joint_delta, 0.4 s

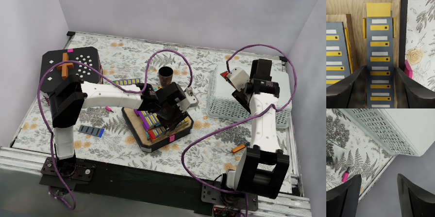R joints -3 69 65 -51 4 -54, 295 -357 201, 56 -10 -82, 62 -61 50, 43. L joints -60 105 78 -33 -5 -6, 223 -59 88, 32 -40 -86, -79 -61 0, 31. Camera -328 -114 988, 56 9 -82, 17 -98 1

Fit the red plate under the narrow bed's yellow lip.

R500500500500500500501 L501502504498503505515
